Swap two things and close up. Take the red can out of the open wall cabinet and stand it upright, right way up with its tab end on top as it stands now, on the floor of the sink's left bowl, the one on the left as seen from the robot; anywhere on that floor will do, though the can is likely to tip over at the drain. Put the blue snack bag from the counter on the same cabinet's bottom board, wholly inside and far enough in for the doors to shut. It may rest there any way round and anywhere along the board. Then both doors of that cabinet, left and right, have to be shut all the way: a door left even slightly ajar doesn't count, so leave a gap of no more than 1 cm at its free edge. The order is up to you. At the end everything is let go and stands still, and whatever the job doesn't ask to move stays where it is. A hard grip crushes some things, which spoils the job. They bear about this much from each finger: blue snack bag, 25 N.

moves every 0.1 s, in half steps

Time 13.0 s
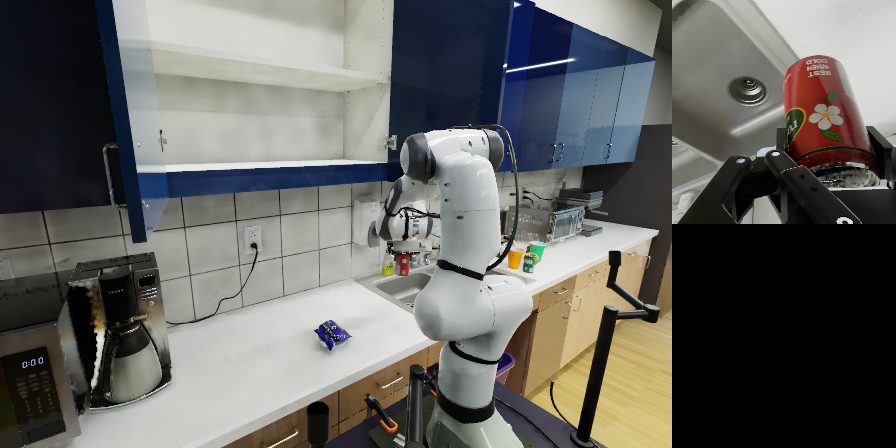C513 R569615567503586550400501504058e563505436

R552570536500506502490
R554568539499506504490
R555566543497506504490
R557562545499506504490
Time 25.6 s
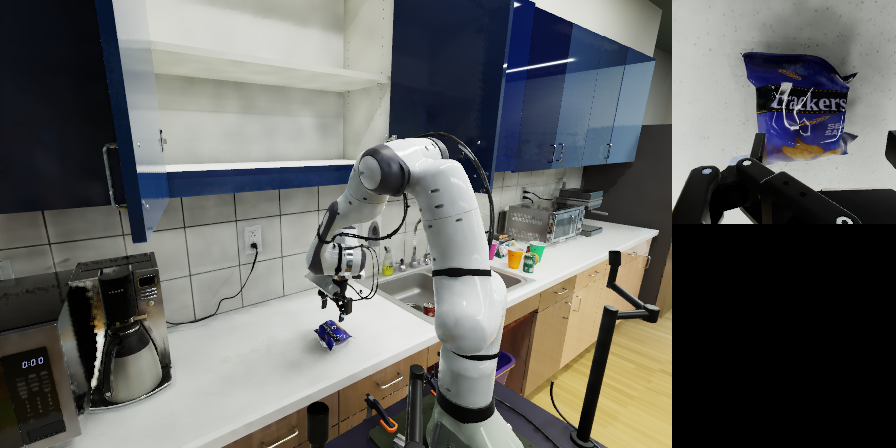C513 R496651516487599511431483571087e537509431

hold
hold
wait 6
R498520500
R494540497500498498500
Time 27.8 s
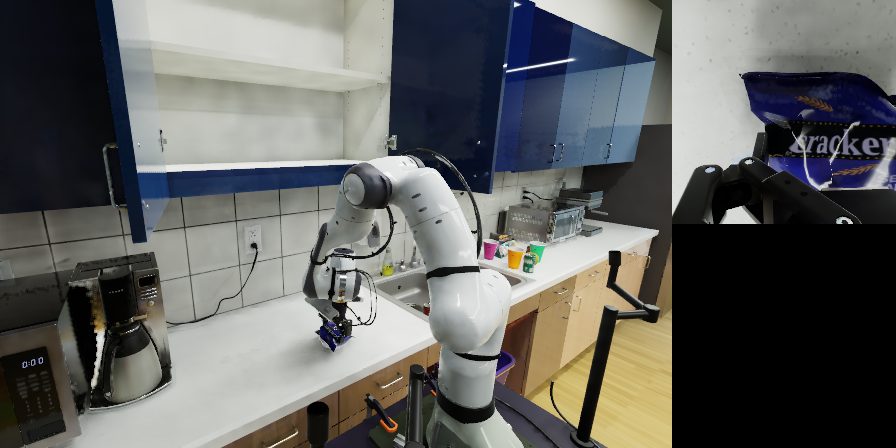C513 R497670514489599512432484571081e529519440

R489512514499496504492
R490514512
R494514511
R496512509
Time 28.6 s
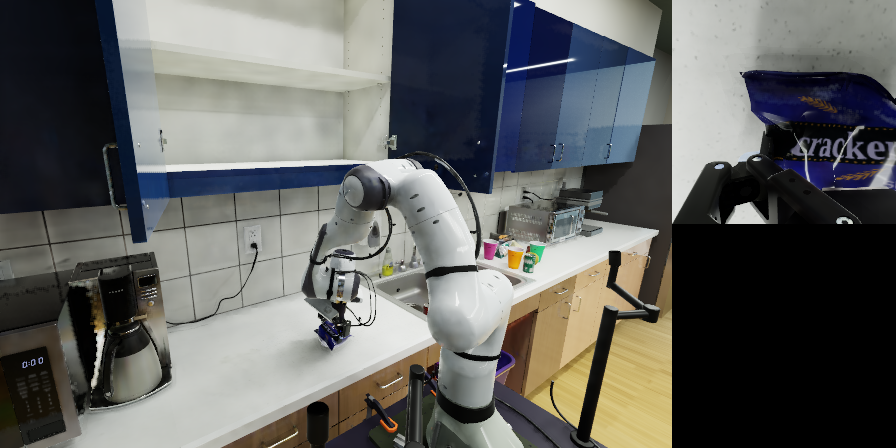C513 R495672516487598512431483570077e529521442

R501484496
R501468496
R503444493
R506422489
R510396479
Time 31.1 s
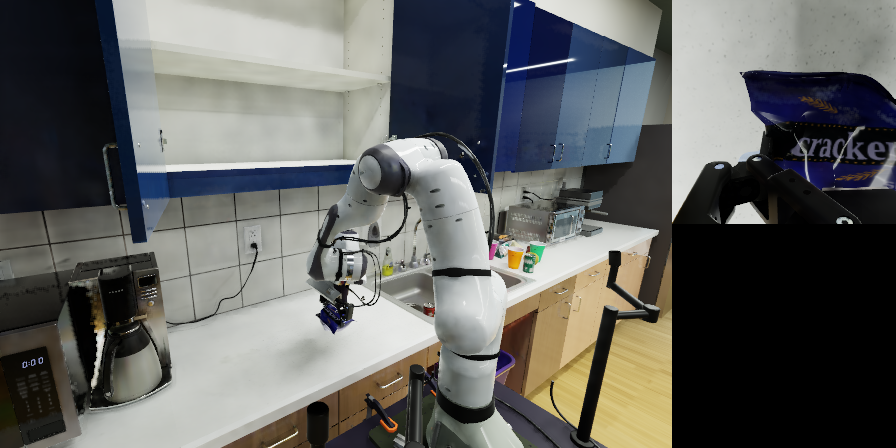C513 R497654512488599511431483570077e537509430

R497504506
R497502507
R497500507
R497500506
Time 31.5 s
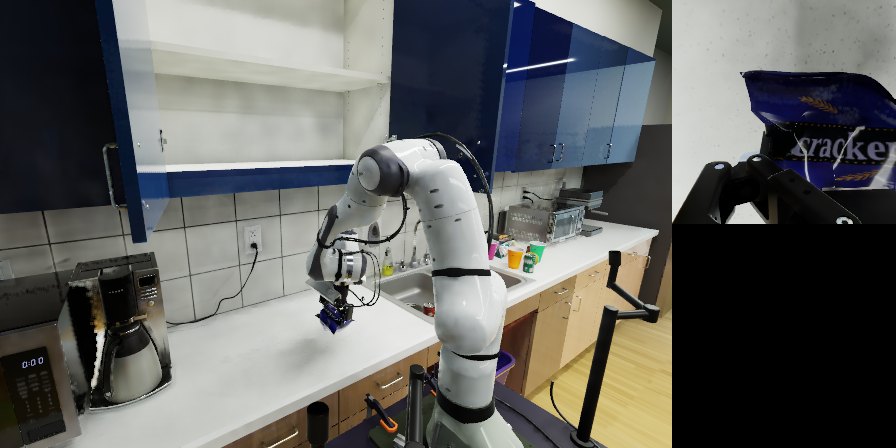C513 R497654513488599512430483570077e536510431

hold
hold
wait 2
R510452502511488496500
R520406504520476493500
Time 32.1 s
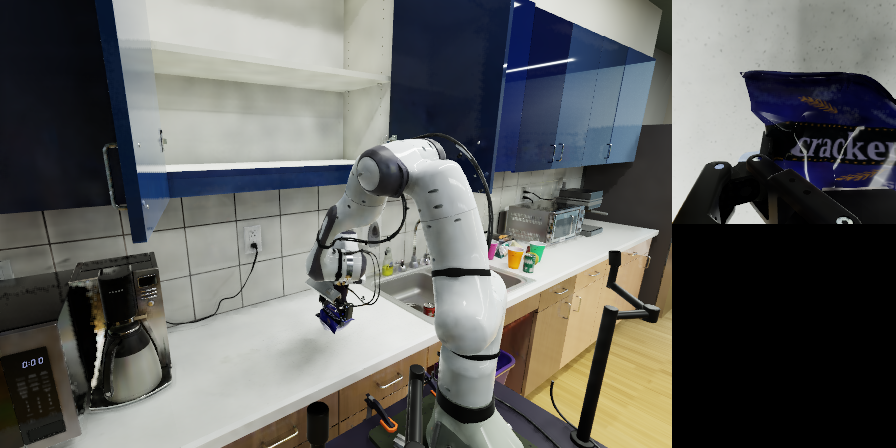C513 R497653514490599513428483567077e537509430

R528362503528466491500
R532336490530462493500
R535328476529460495500
R537330466527460497500
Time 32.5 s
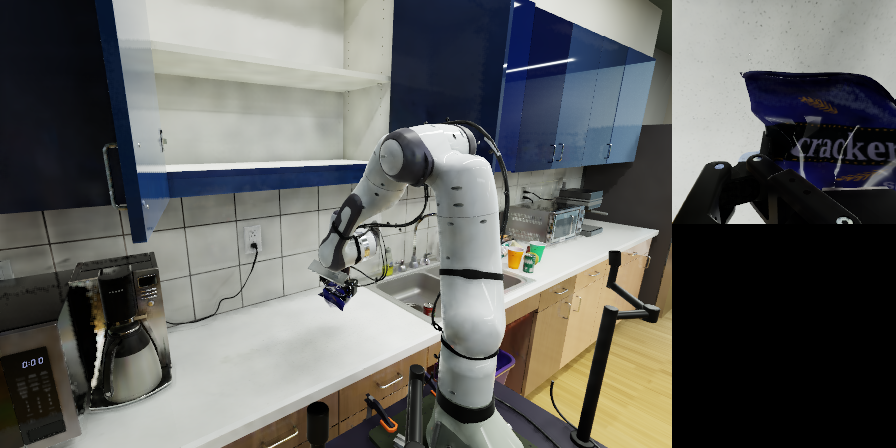C513 R501631520494595530415480548077e550502421

R535334464525460497500
R533336465523462496500
R531334473523464494500
R528334479522464494500
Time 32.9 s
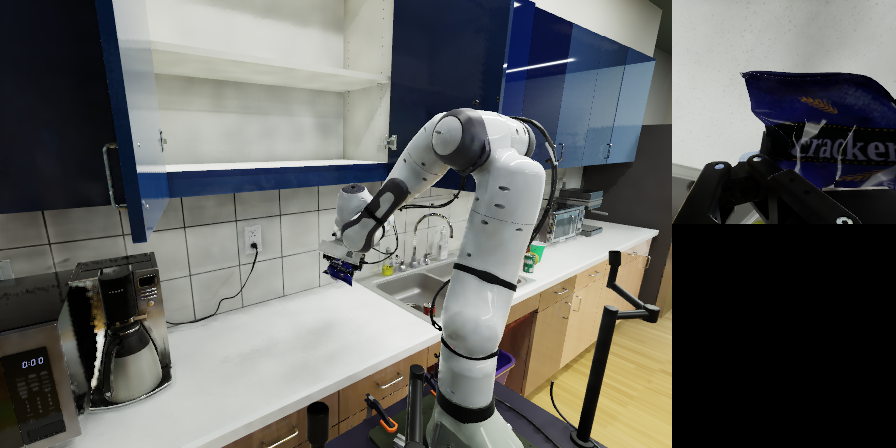C513 R505610520491591540407478530077e571497413

R523336484522466492500
R522338490522464490500
R519336497523464488500
R517336505521464488500
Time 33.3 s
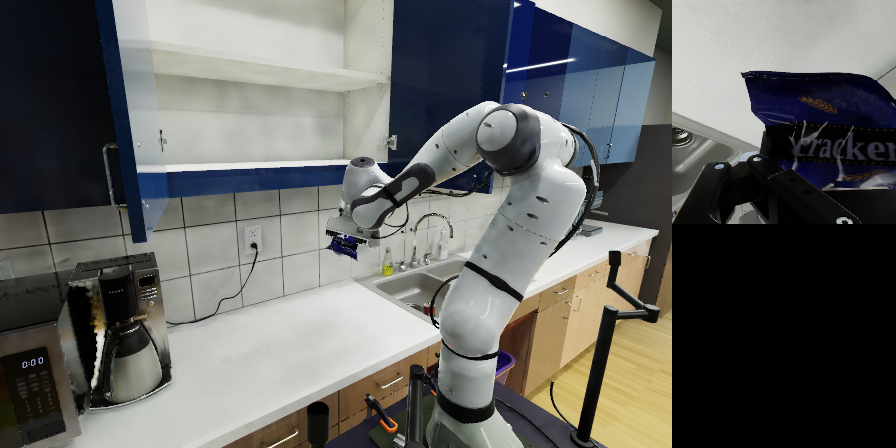C513 R507586521487586549403478513077e587498403

R514336511521466488500
R512338514521468488500
R507340516519470487500
R505342515519470485500
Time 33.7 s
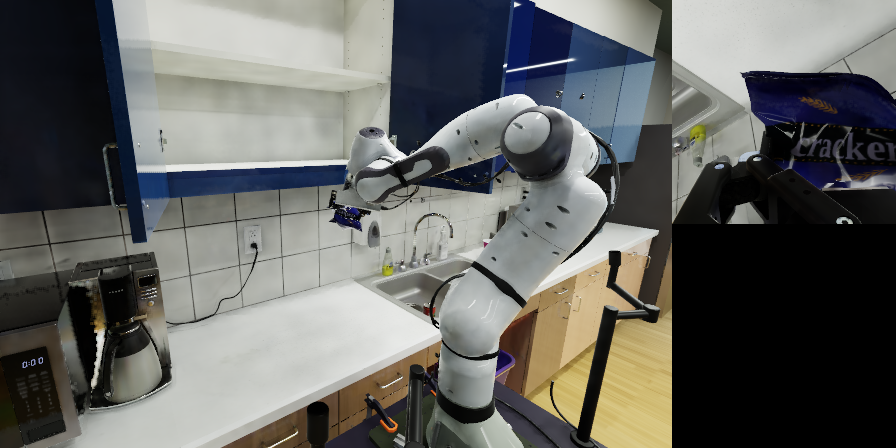C513 R509559526483580558402482496077e596501398

R499344516517470485500
R495344515517468487500
R493346517514468488500
R491346517514468488500
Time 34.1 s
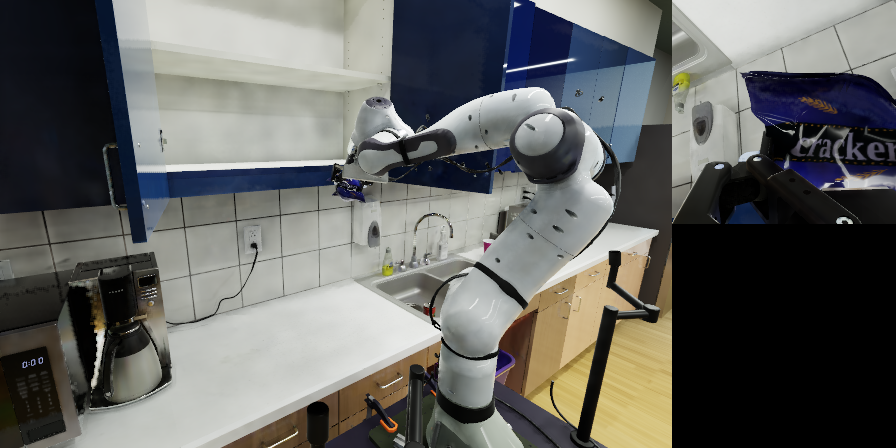C513 R510535530479573565402488482077e598501397

R490348522512470488500
R486350530512470488500
R476360550512470488500
R466370573510472488500
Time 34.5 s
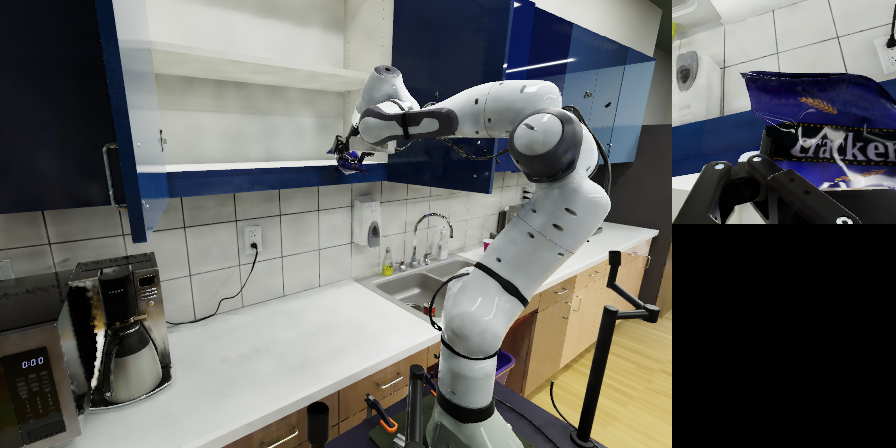C513 R510514533474569568404493471077e598501399

R457402586508478489500
R450426590506482489500
R446450594504488491500
R446462594502490490500
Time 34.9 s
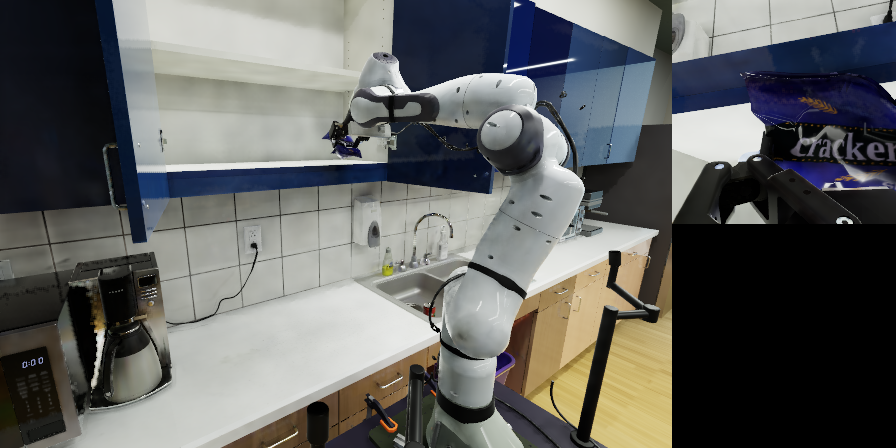C513 R505501547470567568407496463077e587499408

R445472596501492492500
R445476598503494493500
R445480598503494493500
R445480600505496493500
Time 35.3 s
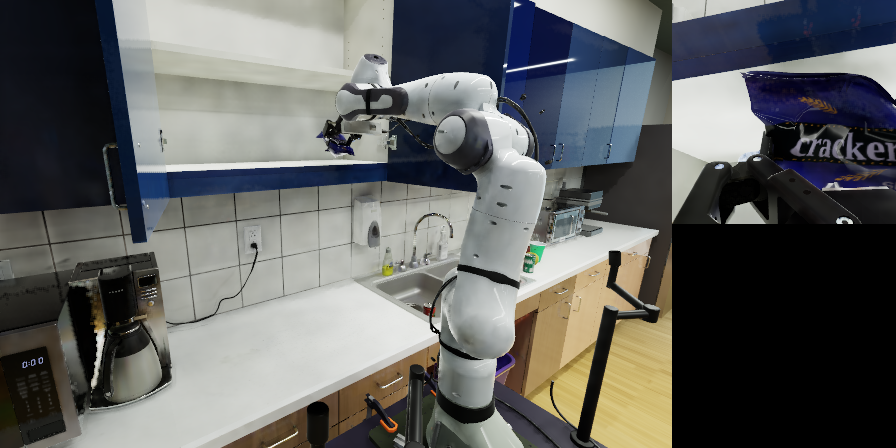C513 R499500559469568566408495461077e570498416

R446480602507496493500
R446480602508498491500
R454490595506498489500
R459502590504500489500
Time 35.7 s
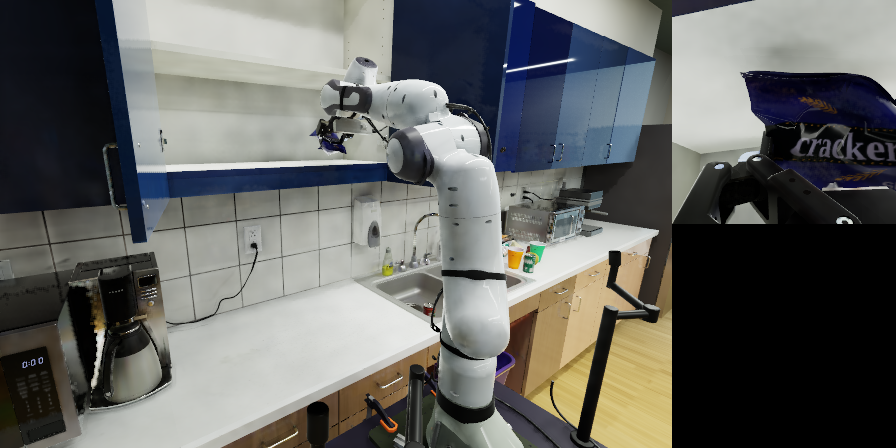C513 R493499572468567567408495461077e551502423

R468516571504498489500
R476524554504498491500
R481530537501496494500
R485530528501494496500
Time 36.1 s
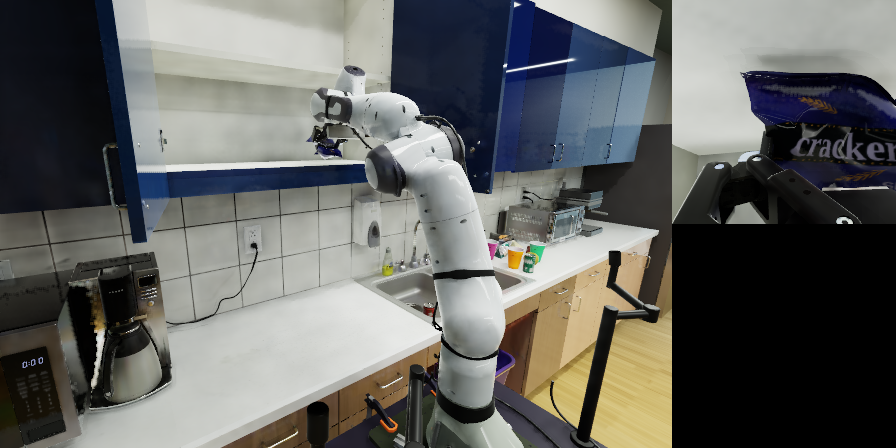C513 R489503579472567568407499463077e542507430

R490516519502494498500
R495504513502494500500
R496494509504494501510
R497492507504492501510
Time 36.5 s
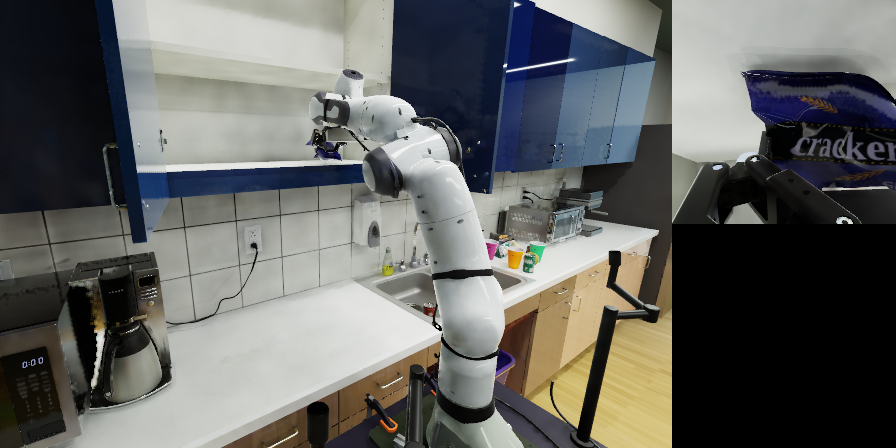C513 R489506581473568568407500463083e541508431

R495492507504492501508
R495492507504494501500
R497494506
R497496506
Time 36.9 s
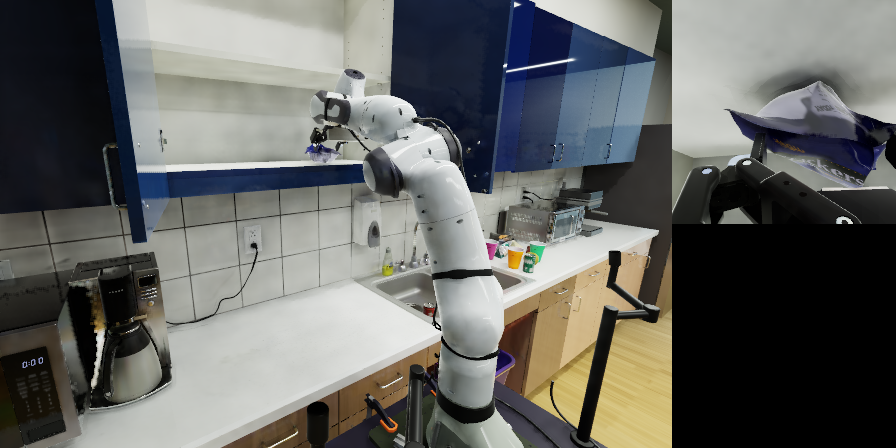C513 R489505581471567568408500461087e541508432

R497500504
hold
hold
hold
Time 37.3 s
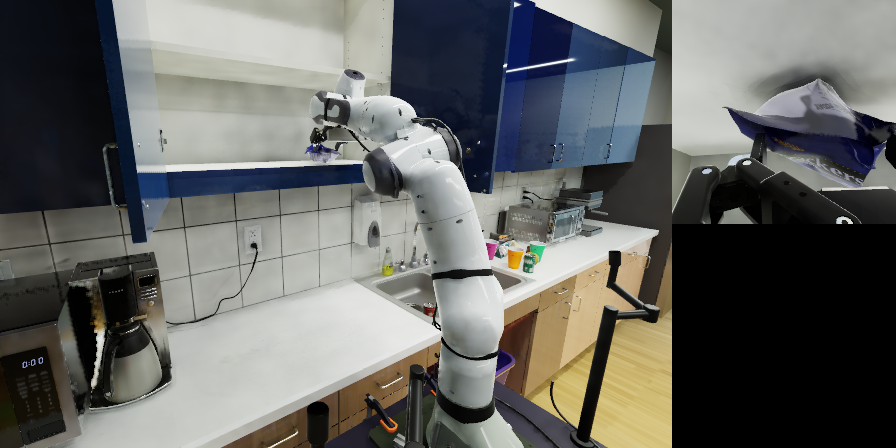C513 R488505581471567568408500460087e541508432

R507486485
R514470470
R521458455
R527450442
R536450429
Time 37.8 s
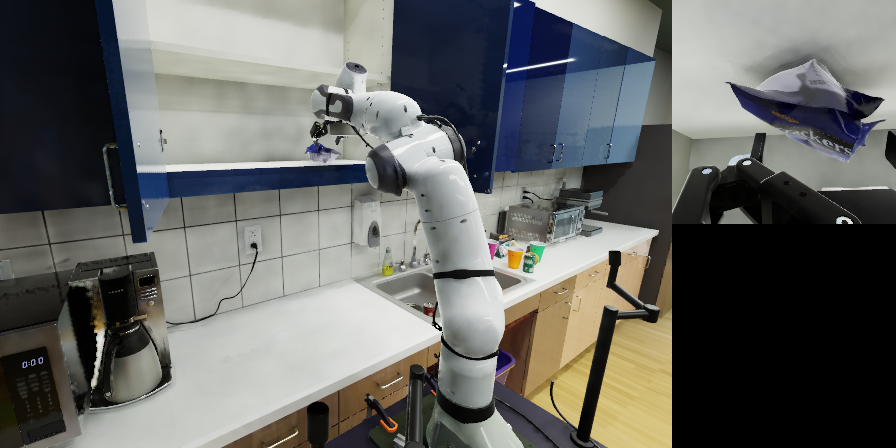C513 R489498578470564570409502459087e543506429

R539458420492502500500
R543472414489502502500
R545480413487502502500
R545486413487502502500
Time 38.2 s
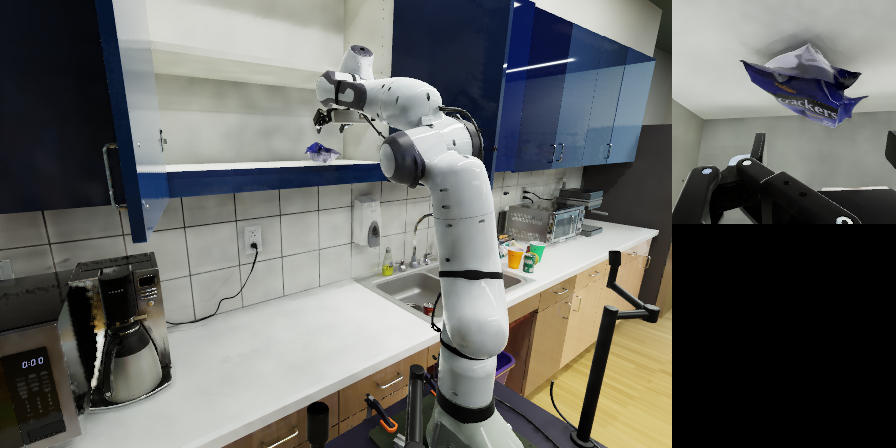C513 R493488570471563572408503460087e551502424

R543490412486500501500
R541492412485500503500
R539492414487500504500
R527504432487500504500
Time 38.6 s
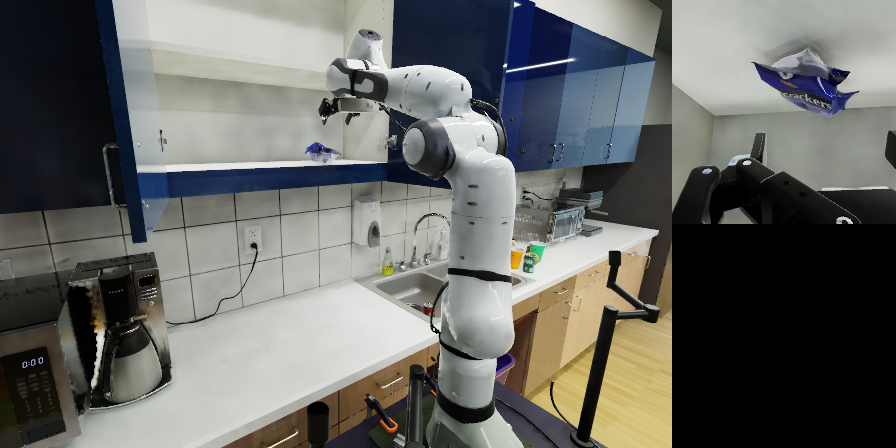C513 R498482561471564572408503461087e560499419

R515518450487498502500
R510530469487500502500
R506538481490502500500
R503538484490502498500
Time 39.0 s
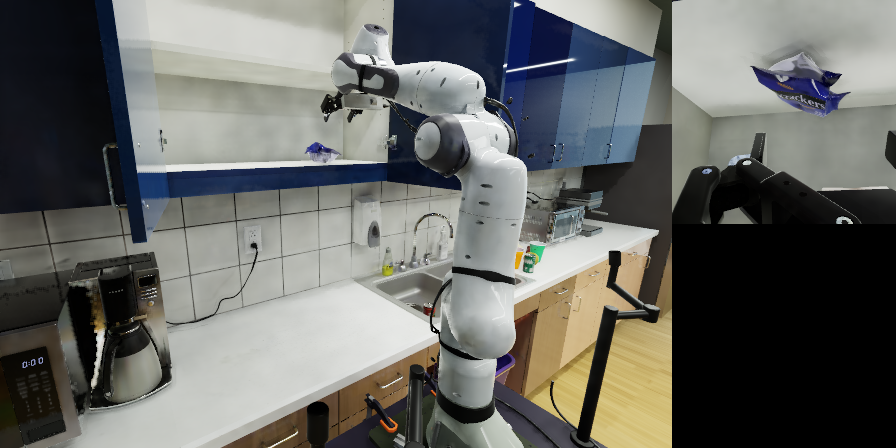C513 R499480557469564570409501459087e565498417

R503534484492502499500
R505526487492502499500
R506514489
R507506493
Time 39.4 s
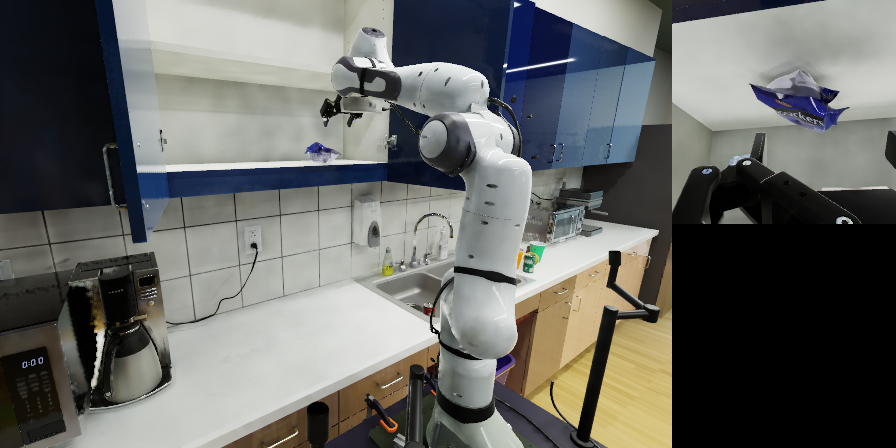C513 R499484555470567568408500460087e566498417

R504500499
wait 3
R499498504
R501498504
R501498504
R501498504
R501498504
R501498504
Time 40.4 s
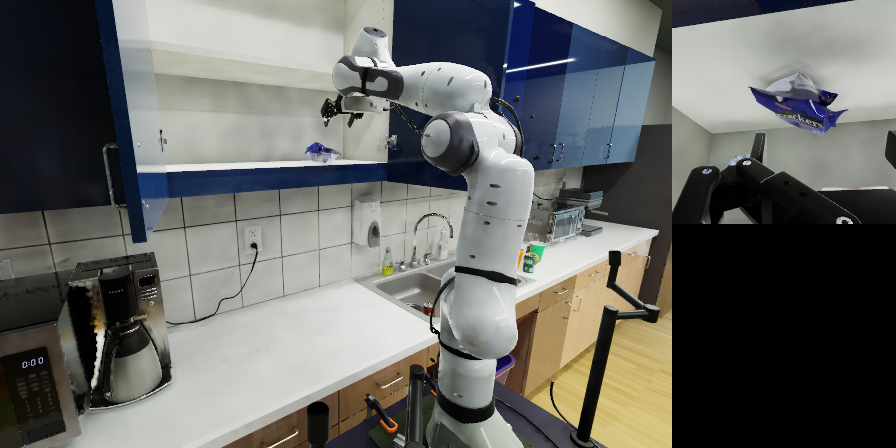C513 R500484555470567568408500460087e567498417

R501498504
R501496504
R502496502
R502494502
R500496502
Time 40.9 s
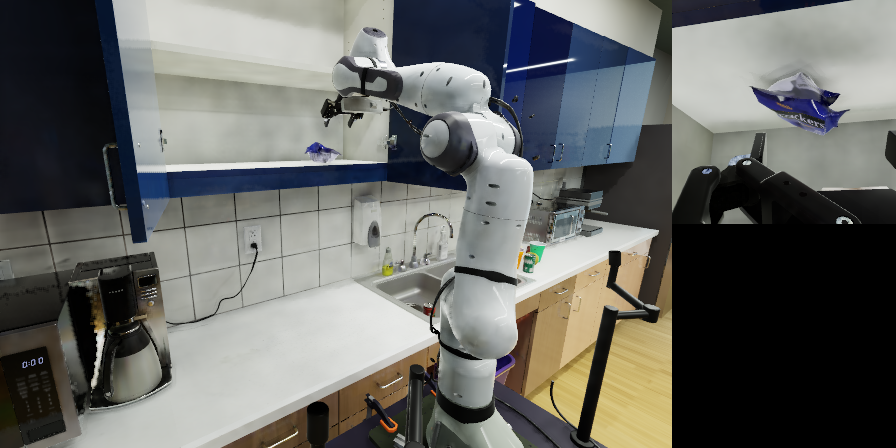C513 R500484555471567568408500460087e567498417

hold
hold
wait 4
R524498482504496503493
R547496464505494505493
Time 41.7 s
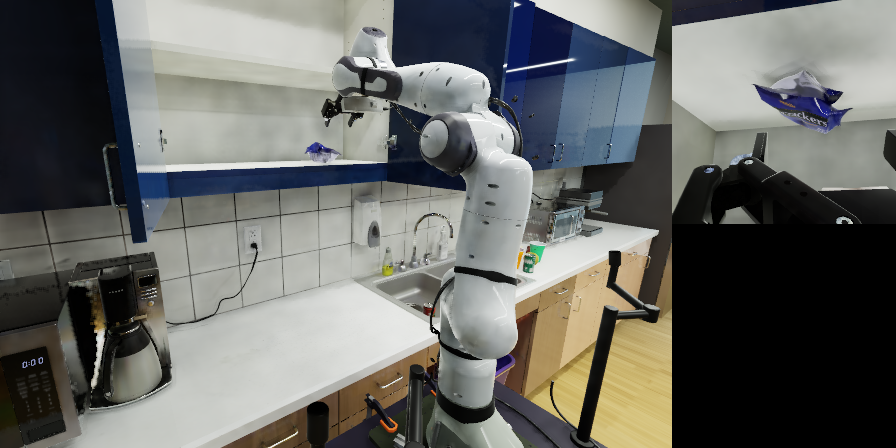C513 R501484555472567569408501461082e569498416

R565496445507490507495
R572498428508484512493
R572500418510480514493
R565502414510480514493
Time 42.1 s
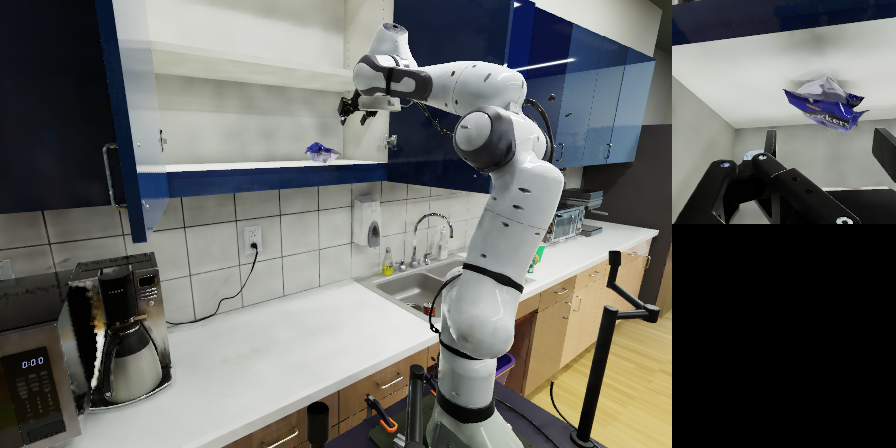C513 R513482551471565570408501461072e581498412

R559504411512480514493
R555506411512480512493
R555506413514480511495
R555506415514480511493
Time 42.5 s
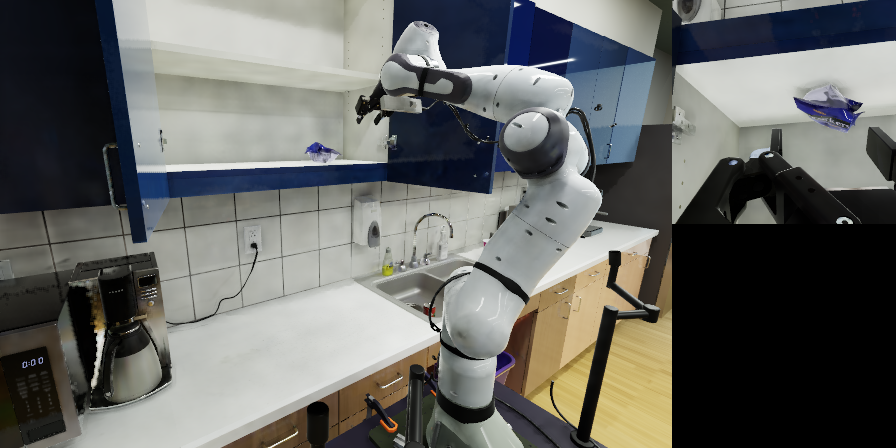C513 R527481541463561570410497456065e599502404

R557504415517480509493
R557504415517480507493
R559502415519480506492
R559502413519480506493
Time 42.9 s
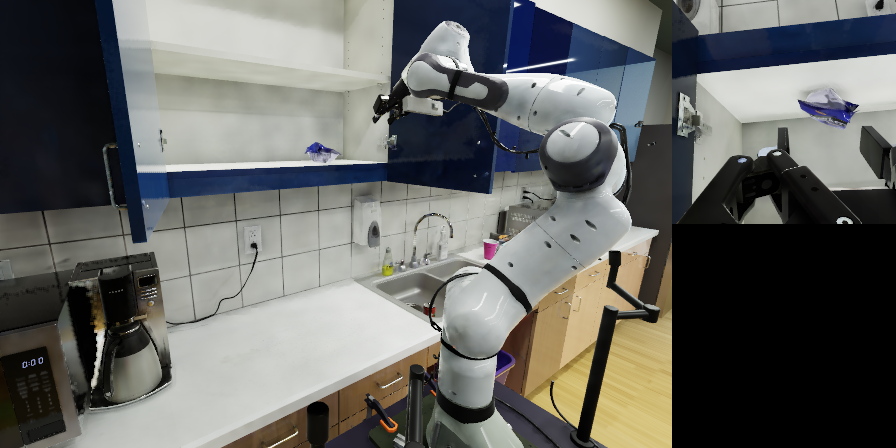C513 R538481532457557570413495451054e612508396

R557500415519480506495
R557500415519480506493
R558500417519480506493
R556502417518482503493
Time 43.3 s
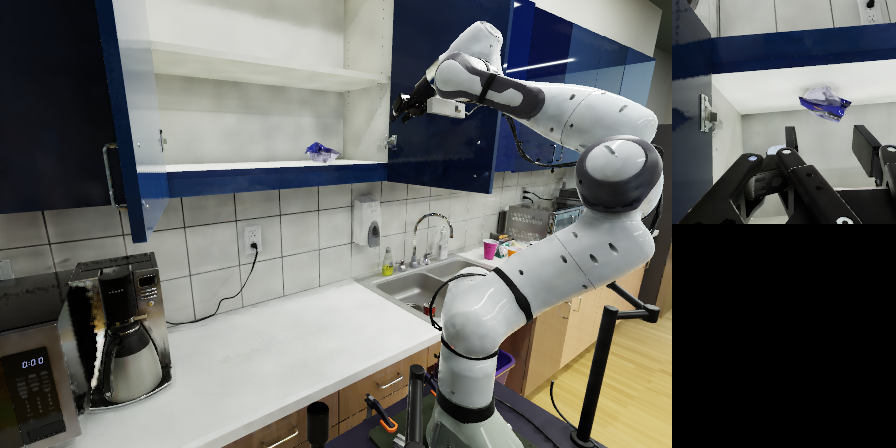C513 R550479523451551571416494447045e622516389

R557502415518482503490
R557504413518482503493
R557506413516482503493
R559506411516482503493
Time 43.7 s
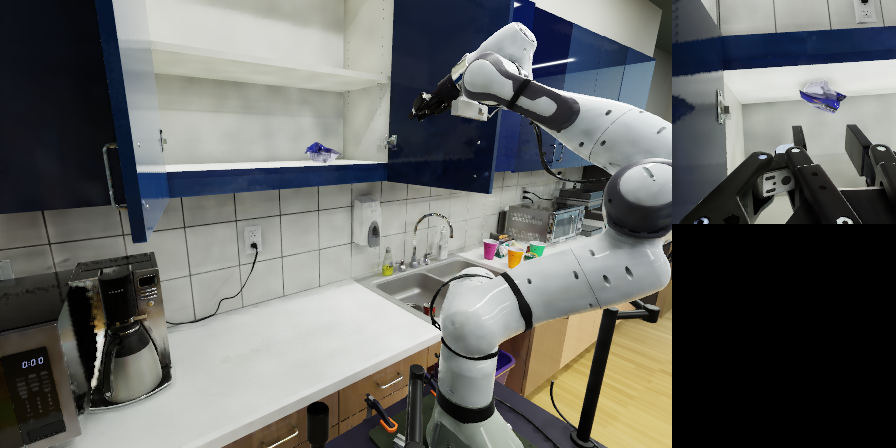C513 R562478515447546571418494443035e630526383

R557506411516480503493
R555504411516480503495
R553504410516480503493
R553502410516480503493
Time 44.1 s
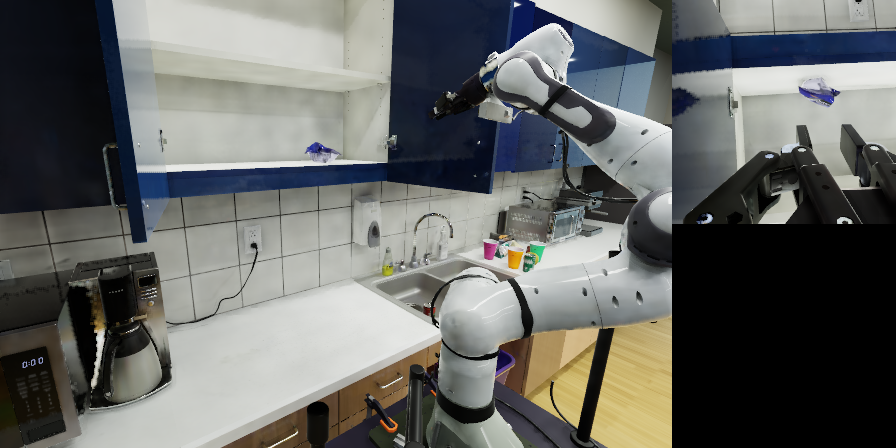C513 R574478506442541571421495439025e635536378

R551502412514480503493
R551502412514480503493
R551500414515480505493
R552498416515482505495
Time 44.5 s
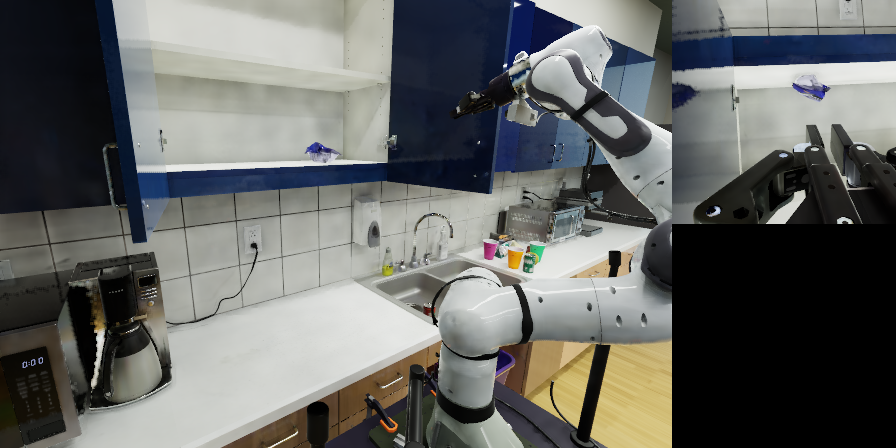C513 R585478497438536569424495435014e639545373

R554496417515482505493e514564466
R558494419516482503493e508556467
R559492422516482503493
R567492437516482503493
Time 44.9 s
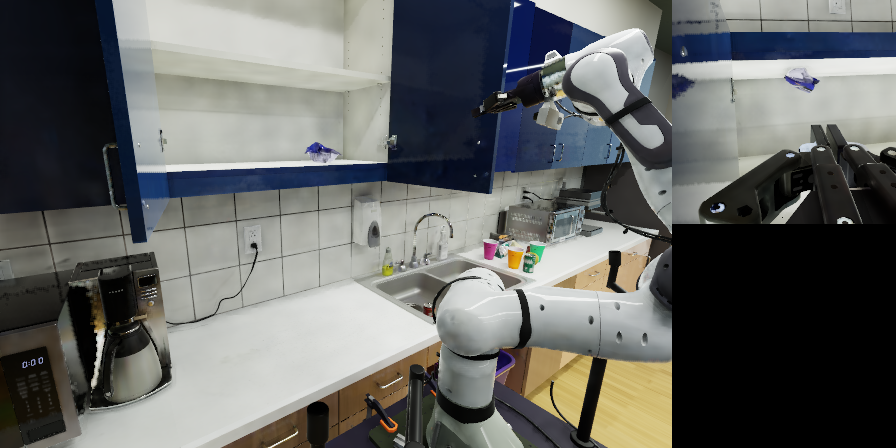C513 R596477487433531568428495431006e641552369

R572494450514482503493
R574494463514480503494e503516494
R576494488512480502500e503498507
R578494508512482500500
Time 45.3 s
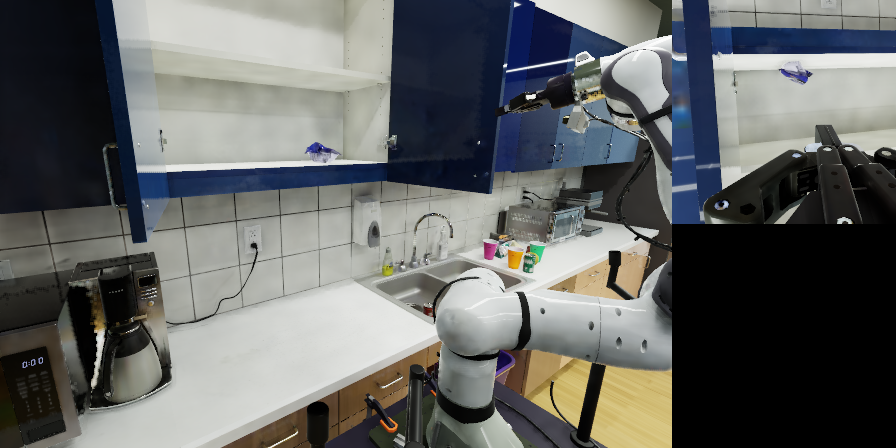C513 R610478483428526565432496427000e642556369

R575492522509484498500
R570488538507486497500
R564484551507484497500e505450560
R560482560507486497500e502444565
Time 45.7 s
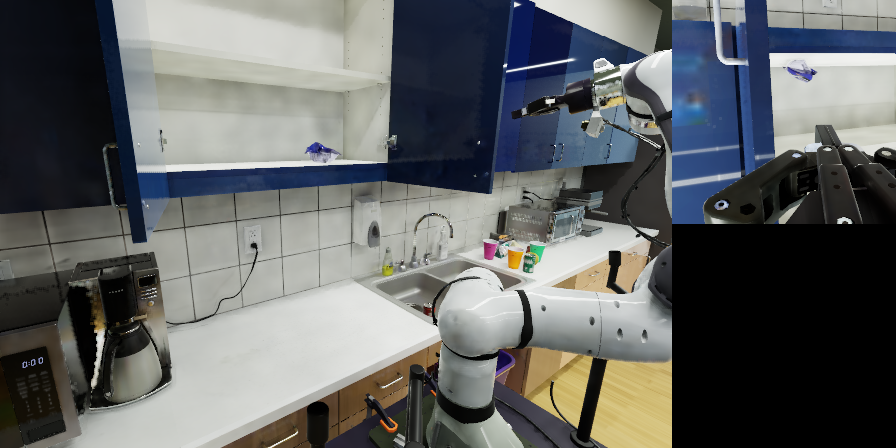C513 R623479488425524562436496424000e643554374

R561482564505486495500
R563480565505488495500
R562478562505488495500
R554478571505488495500
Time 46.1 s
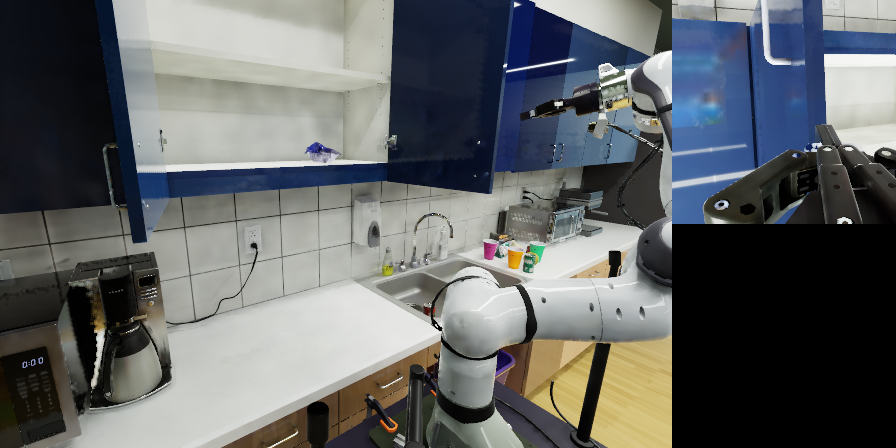C513 R632479496423524560438497422000e644549383

R546480582505488495500
R537480582505488495500
R501480584505490495500
R468480582505494495500
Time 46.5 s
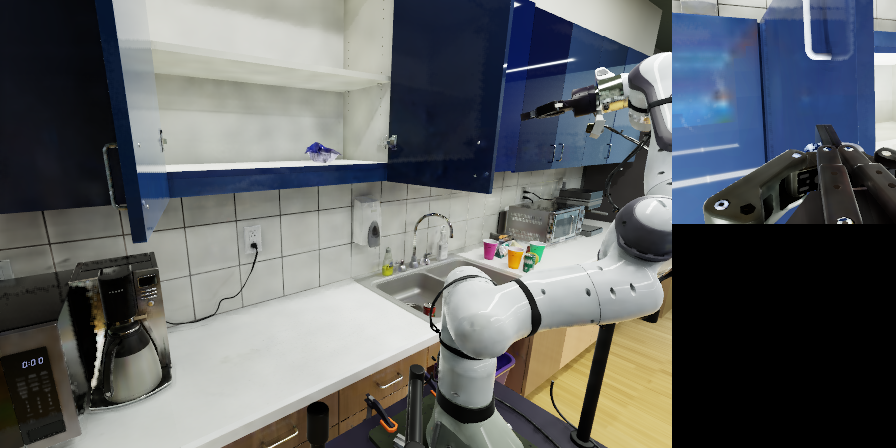C513 R638478508420523555442496418000e643544397

R447484576505496495500
R431488540505496495500
R423490510505496495500
R419494485507496497500
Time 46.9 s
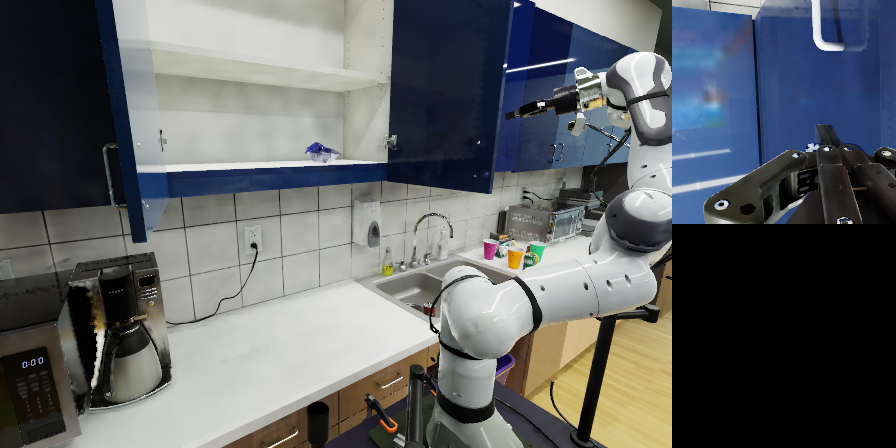C513 R629478513419526553445498417000e642542401

R414494461506494499500
R408494446506492501500
R406496436504490503500
R400498435503488505500
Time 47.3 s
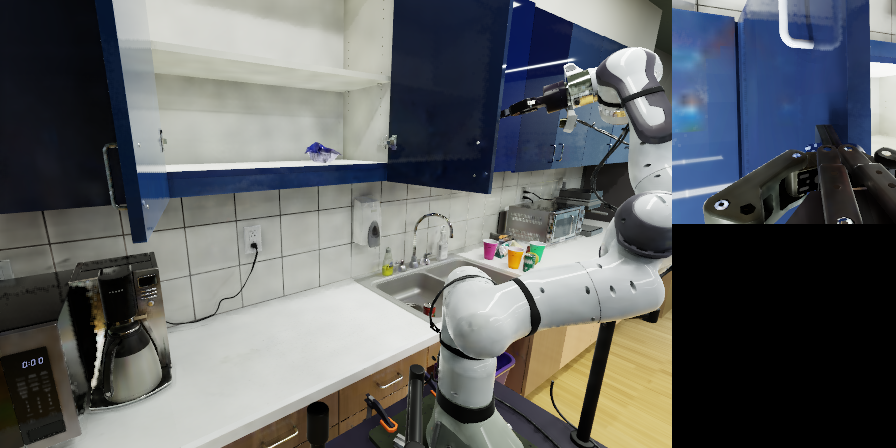C513 R619477508419529551447499415000e642542394

R392500433503486505500
R390500435505486505500e506532444
R387500440505492505500e504530438
R386500444505498505500
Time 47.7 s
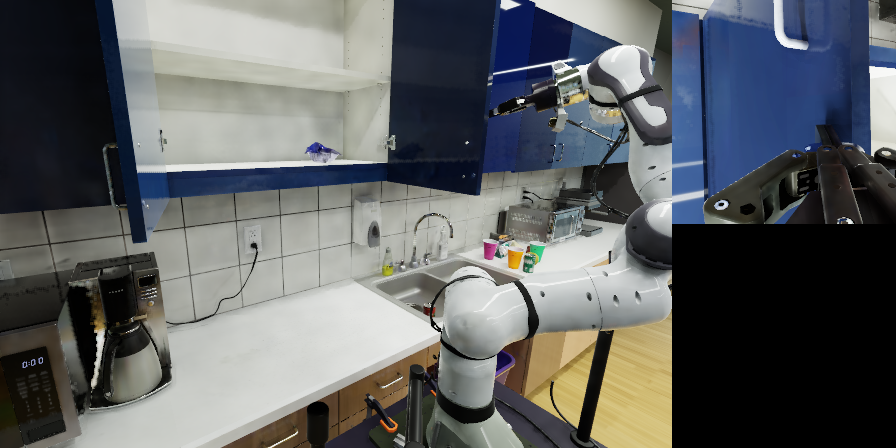C513 R607478500417530547450499413000e642544387

R388502446503502505500
R383504450503508505500
R382504456503510505500
R381506459503512505500
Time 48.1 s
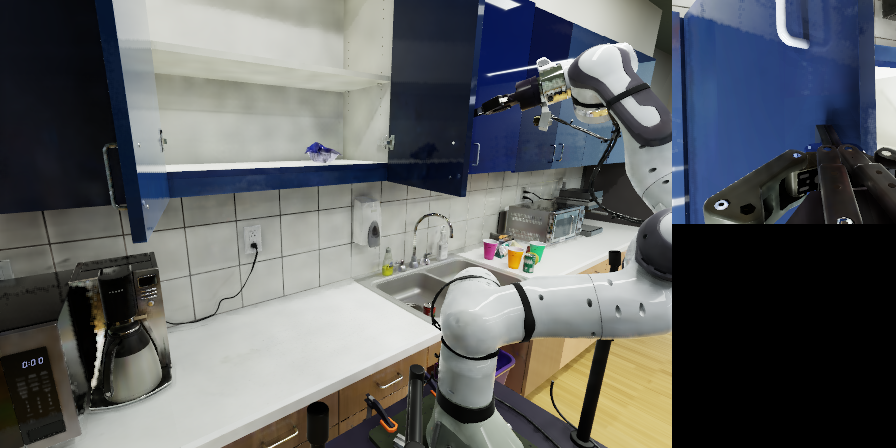C513 R593478495420531551446499416000e641544379

R380506465504512503500
R379506471504514503500e476502432
R380506476504514503500e473496438
R379508483504516503500
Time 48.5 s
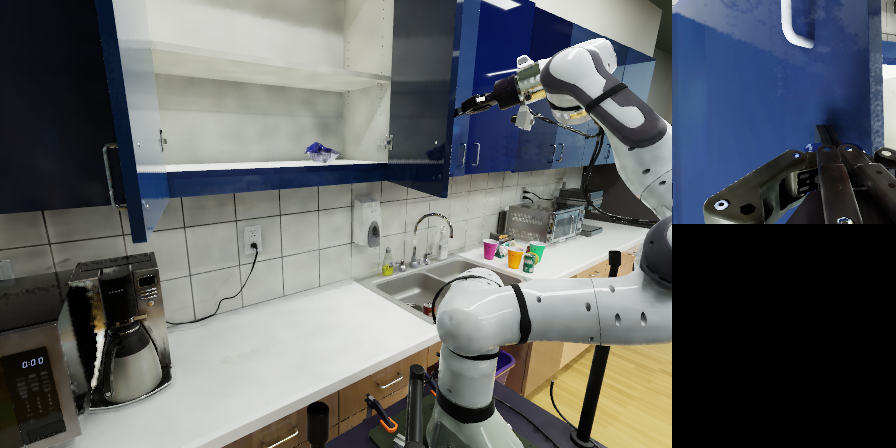C513 R578478492424531557440499420000e637543371

R379508492502516502500
R382510498502516500500
R383508505502516500500
R382508510500516500500
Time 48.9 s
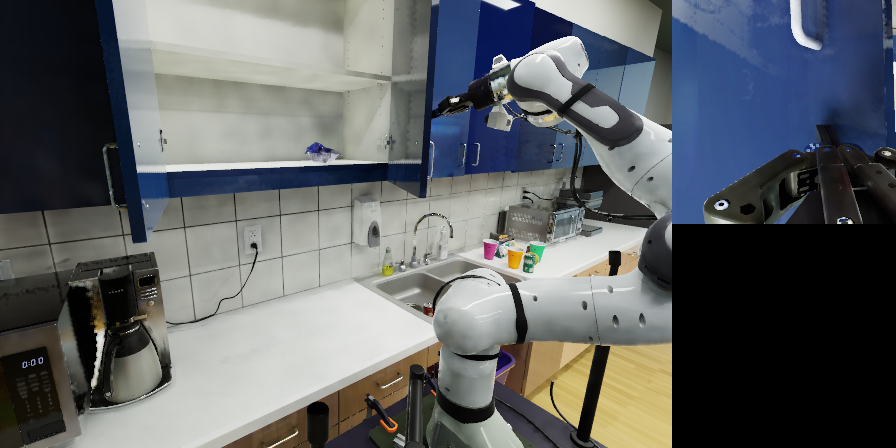C513 R563479493428532562434499425000e633539367

R386508513500516500500
R386508519500514498500
R388508524502514498500
R391508526502514498500
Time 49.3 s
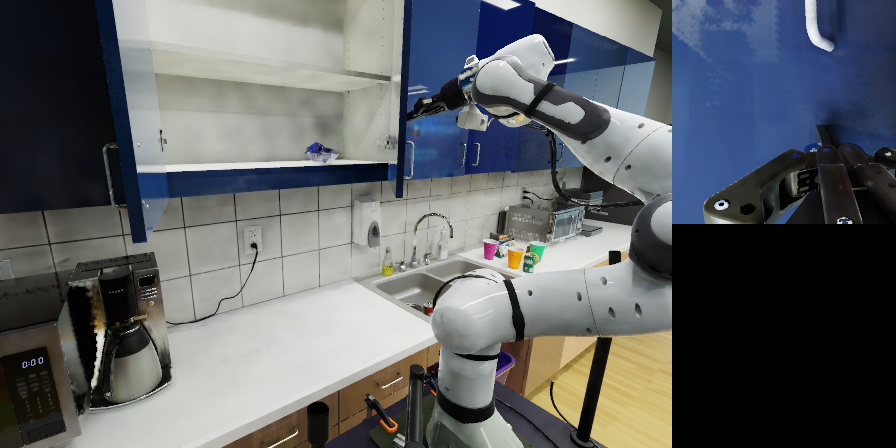C513 R549480496433534566429499429000e628532366

R392508531502514498500
R396508533500514498500
R398508536500514498500
R400506542502514498500
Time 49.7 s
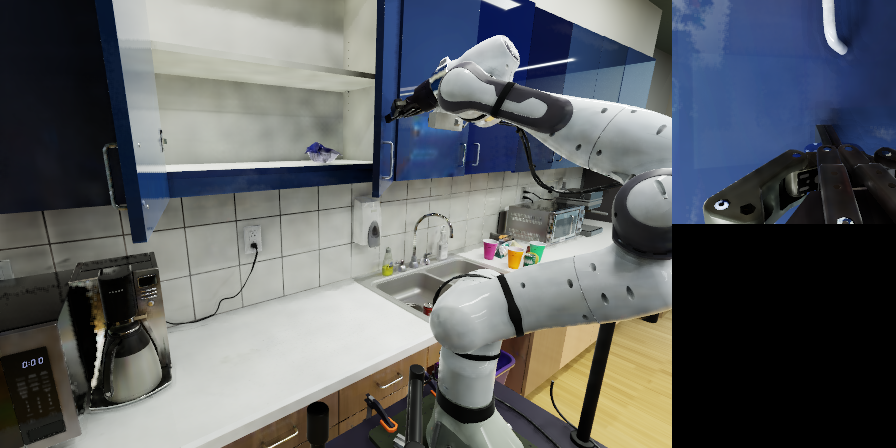C513 R535481501437536569425499434000e621523367

R402506547502514498500
R403506549502512498500
R407504554502512498500
R410498558502512498500
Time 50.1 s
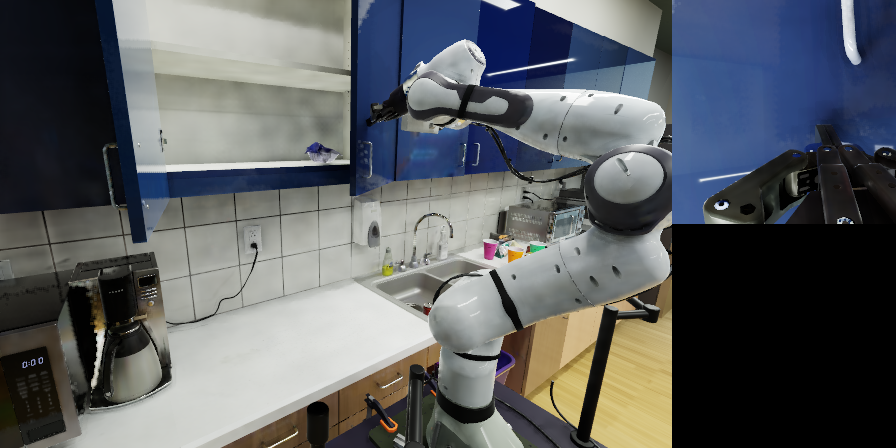C513 R522483508442537572422498438000e612514371

R413494561502512498500
R414492565503510496500
R416492570503508496500
R415492572502506498500
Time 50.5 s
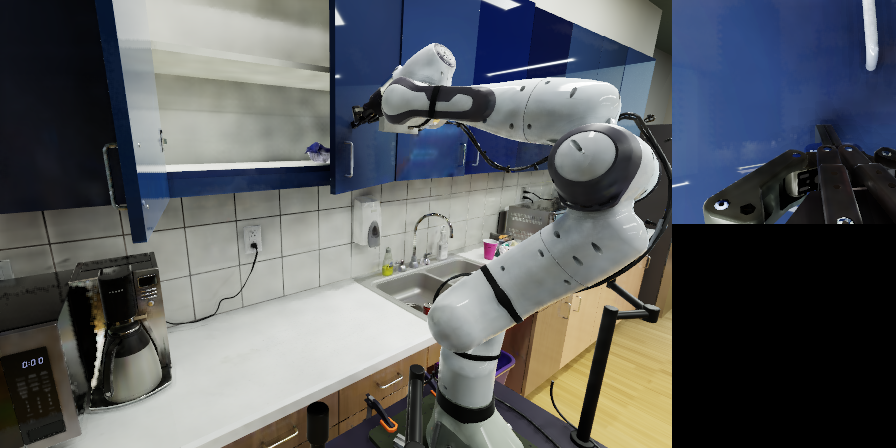C513 R511484517445539574419498441000e602507378

R417492574502506498500
R415490572502506498500
R416488568
R432486548
